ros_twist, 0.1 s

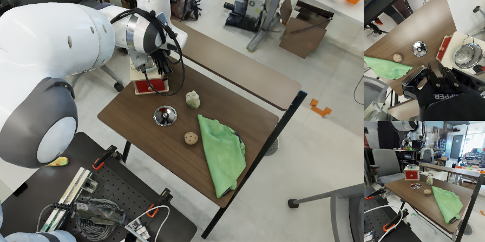R 648 153 183, -1 -2 -100, 42 91 -2, 31. Camera 265 -275 915, 35 30 -89, 65 -76 0

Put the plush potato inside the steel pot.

twist: {linear: {x: -0.029, y: -0.103, z: -0.041}, angular: {x: 0.01, y: -0.01, z: -0.19}}
gripper: {position: 0.037}
